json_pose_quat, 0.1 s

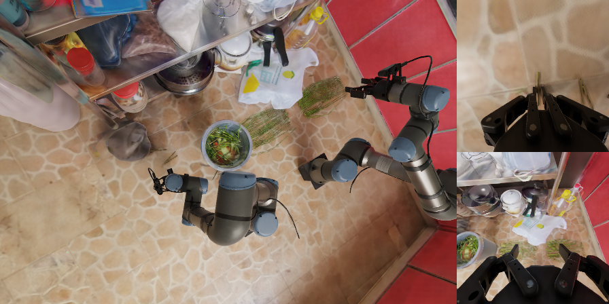R 374 -316 582, 51 0 -86, -2 -100 -1, 88. L 369 512 15, 0 0 -100, 99 -16 0, 14. Camera 415 509 1404, -4 -25 -97, -47 -85 24
{"right": {"position": [0.374, -0.316, 0.582], "rotation": [0.002, -0.964, 0.011, -0.265], "gripper": 0.088}, "left": {"position": [0.369, 0.512, 0.015], "rotation": [0.000, -0.760, -0.650, 0.000], "gripper": 0.014}}

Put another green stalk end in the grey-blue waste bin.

{"left": {"position": [0.369, 0.512, 0.013], "gripper": 0.013}}
